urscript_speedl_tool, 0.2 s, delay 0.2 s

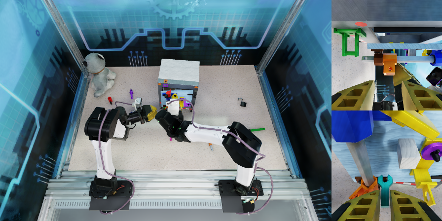R 22 850 512, 0 46 89, 100 -2 1, 8. L -67 869 513, 95 0 32, 0 -100 0, 30. Camera 984, -1 86 51, 100 1 0

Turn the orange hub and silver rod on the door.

speedl(in_tool([-0.029, 0.026, -0.067, 0.27, 0.01, -0.13]), a=5) # right
rq_move(255) # right
speedl(in_tool([0.000, 0.000, 0.000, -0.01, -0.01, 0.00]), a=5) # left
rq_move(173) # left
